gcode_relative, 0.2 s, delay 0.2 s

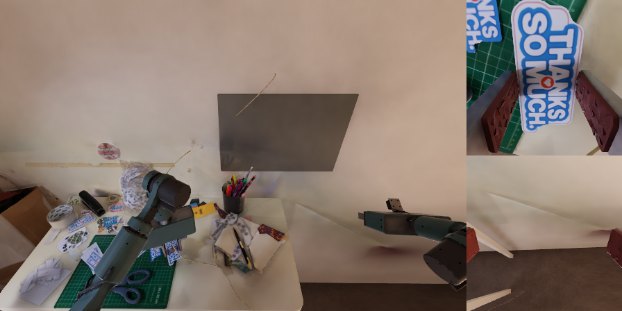R 573 -421 151, 72 -3 -70, -5 -100 -1, 86. L 532 186 50, 0 1 -100, 40 -92 -1, 36. Base. Camera 157 1 678, 81 0 -59, 0 -100 0

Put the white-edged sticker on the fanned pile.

T2 G91 G1 X3.2 Y38.9 Z-1.1 A-0.2 B0.0 C-11.6 S30.3
M100 (base) 0.0 -0.1 -0.1
